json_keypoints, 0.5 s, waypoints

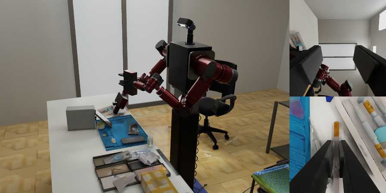R 497 -233 23, 47 -2 -88, -4 -100 0, 8. L 503 -4 356, 34 -94 1, 0 1 100, 52. Camera 953 1673 862, -33 -88 -34, -94 35 0
{"right": {"points": [440.3, -230.4, 128.9, 497.3, -219.2, 22.9, 496.1, -247.3, 23.1]}, "left": {"points": [462.4, 109.2, 355.3, 502.8, -3.5, 392.2, 503.0, -3.9, 319.8]}}

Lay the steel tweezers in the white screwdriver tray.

{"right": {"points": [440.1, -230.7, 166.7, 497.2, -223.4, 61.0, 496.3, -243.4, 61.0]}, "left": {"points": [462.4, 109.2, 355.4, 502.8, -3.6, 392.0, 503.0, -3.9, 319.9]}}
